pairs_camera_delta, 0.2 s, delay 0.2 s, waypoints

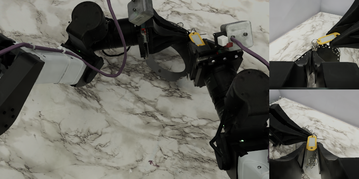R 127 -90 706, -24 -86 45, 97 -22 10, 21. L 98 -117 753, 99 -14 -6, 10 90 -42, 2. Camera 755, 0 -38 -92

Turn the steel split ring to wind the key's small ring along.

R: position x=-17 y=+4 z=+5 rotation rx=-0.6 ry=-2.7 rz=+3.7 grip=-21 | L: position x=-3 y=-4 z=-1 rotation rx=+0.2 ry=-0.1 rz=-1.0 grip=-2
